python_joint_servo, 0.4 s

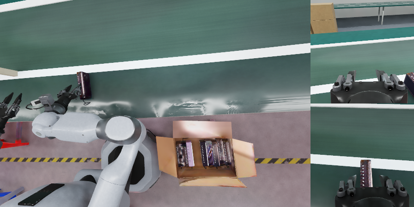R joints 14 72 -65 102 124 -4 75, 530 64 129, 63 7 -77, 11 -99 0, 57. L joints 104 -17 -56 -133 -81 20 -30, 485 308 243, 88 -12 -47, -13 -99 0, 48. Camera 403 -503 954, 1 17 -99, -4 -98 -17
right.servo_j([0.243, 1.263, -1.126, 1.787, 2.158, -0.065, 1.316])
right.gripper.move(0.057)
left.servo_j([1.819, -0.289, -0.983, -2.318, -1.421, 0.350, -0.526])
left.gripper.move(0.048)

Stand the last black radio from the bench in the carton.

right.servo_j([0.239, 1.286, -1.131, 1.750, 2.155, -0.072, 1.307])
right.gripper.move(0.058)
left.gripper.move(0.049)
